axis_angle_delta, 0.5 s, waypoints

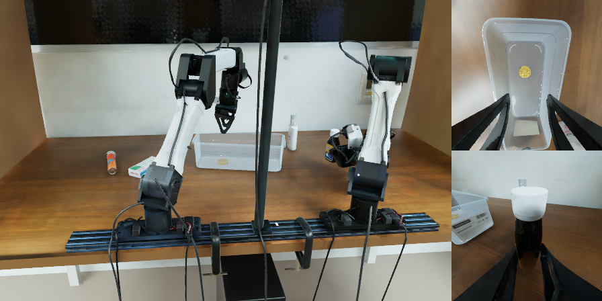R 348 -312 66, 92 30 -24, 31 -95 0, 31. L 431 63 141, 11 10 -99, 98 -20 9, 52. Camera -704 150 511, 92 -8 -37, -8 -100 0

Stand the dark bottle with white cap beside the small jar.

right position: -1.6 14.7 9.8; rotation: 0.24 -0.60 0.76 21.1; gripper: 0.0
left position: 0.0 0.0 0.0; rotation: -0.54 -0.55 -0.63 0.1
